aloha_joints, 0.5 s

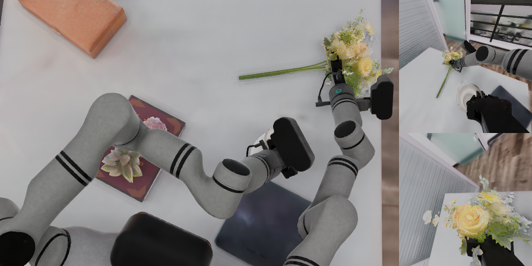R joints 68 104 -126 -1 116 25 24, 639 -206 59, 69 20 -69, -57 -45 -69, 63. L joints -103 -106 124 77 123 83 -237, 355 -167 234, 44 -31 -84, -64 -76 -5, 8. Camera 133 -51 1344, 16 7 -98, 39 -92 0
[-1.803, -1.841, 2.162, 1.346, 2.146, 1.443, -4.129, 0.13, 1.182, 1.812, -2.195, -0.018, 2.027, 0.440, 0.417, 0.98]

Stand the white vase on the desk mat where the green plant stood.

[-1.796, -1.840, 2.164, 1.354, 2.148, 1.443, -4.122, 0.56, 1.182, 1.812, -2.194, -0.017, 2.027, 0.440, 0.417, 0.35]
